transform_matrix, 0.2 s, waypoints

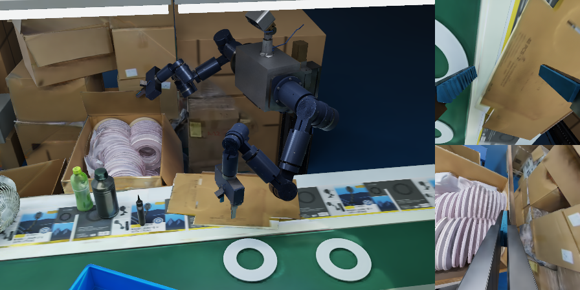R 573 -421 207, 57 -49 -66, -31 -87 38, 0. L 466 422 88, 2 -2 -100, 2 -100 2, 91. Base. Camera 1003 1489 1201, -35 -75 -56, -91 42 0
right matrix: 0.762 -0.310 0.568 0.573 0.012 -0.871 -0.491 -0.421 0.647 0.381 -0.660 0.207; gripper: 0.000
left matrix: 1.000 0.015 0.021 0.466 0.016 -1.000 -0.024 0.422 0.021 0.025 -0.999 0.088; gripper: 0.091
base: 0.000 0.000 0.000

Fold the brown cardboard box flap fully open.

right matrix: 0.727 -0.320 0.607 0.550 -0.019 -0.894 -0.448 -0.465 0.686 0.315 -0.656 0.220
left matrix: 1.000 0.015 0.021 0.466 0.016 -1.000 -0.024 0.422 0.020 0.025 -0.999 0.088
base: 0.000 0.000 0.001
